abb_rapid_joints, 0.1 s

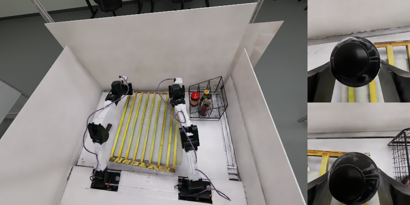R joints 12 133 116 -12 11 6, 631 -191 153, 86 -1 -51, -1 -100 0, 65. L joints -9 137 132 -24 -1 0, 647 209 182, 86 -11 -50, -13 -99 0, 65. Camera -12 -196 1064, 51 17 -84, 9 -99 -14
T_ROB_R: MoveAbsJ [12.5,132.6,116.1,-11.7,11.0,5.8], vmax, fine, tool0;
T_ROB_R: g_MoveTo 65.1;
T_ROB_L: MoveAbsJ [-8.8,136.9,131.5,-23.7,-1.3,0.0], vmax, fine, tool0;
T_ROB_L: g_MoveTo 65.2;

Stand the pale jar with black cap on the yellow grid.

T_ROB_R: g_MoveTo 23.8;
T_ROB_L: MoveAbsJ [-9.3,136.5,126.7,-19.8,-1.8,-0.5], vmax, fine, tool0;
T_ROB_L: g_MoveTo 24.0;
